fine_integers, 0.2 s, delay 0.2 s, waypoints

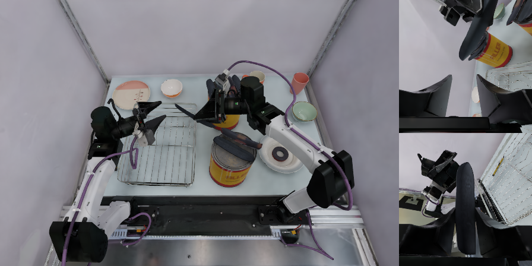R 260 29 336, 11 98 -16, 38 -19 -91, 38. L 287 160 338, 40 -92 -2, -45 -18 -88, 50. Camera -176 11 953, 52 2 -86, 0 -100 -2
25980,2893,33600,-17311,-2563,-3808,3792,28661,16012,33829,9667,-19723,21577,4981

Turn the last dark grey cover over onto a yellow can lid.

18114,-3874,29835,-19597,-6966,-7466,2449,26581,16738,35683,10785,-13470,20537,5065
